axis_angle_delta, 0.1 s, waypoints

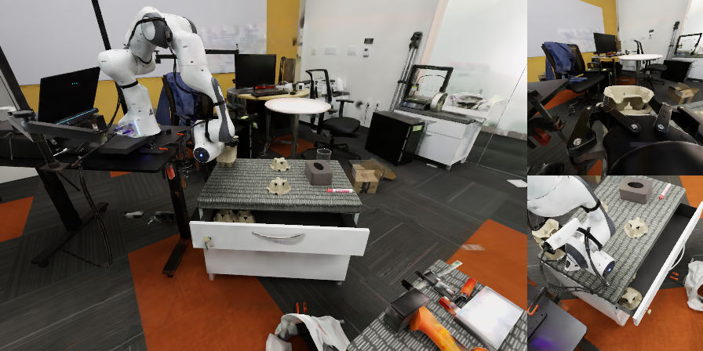R 403 117 171, -1 99 -12, 100 0 -9, 88. Camera 817 -1062 598, -15 87 -47, 99 17 0

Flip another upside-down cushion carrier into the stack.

position: -0.4 -2.6 0.2; rotation: 0.21 -0.42 0.88 1.5
